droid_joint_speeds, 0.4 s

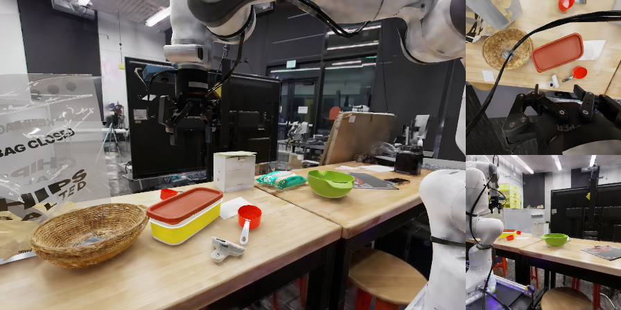R joints 43 1 -4 -94 -1 96 -145, 441 363 257, 0 0 -100, 7 -100 0, 88. Camera -25 579 323, 80 -58 -18, -58 -81 3

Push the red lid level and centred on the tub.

[0.00, 0.00, 0.00, 0.00, 0.00, 0.00, 0.00, 0.00]
